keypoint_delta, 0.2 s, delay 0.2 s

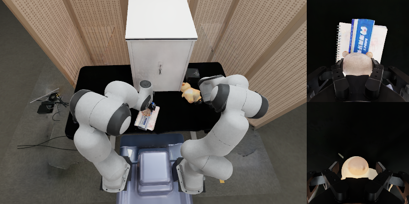R 404 1090 663, -28 91 32, -77 -1 -64, 85. L -29 1038 540, 1 100 0, 99 -1 -15, 58. Camera 1122, 2 86 51, 100 -2 0

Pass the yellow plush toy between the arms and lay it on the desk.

R500504505460499468543502536 L506506508522501497469497508
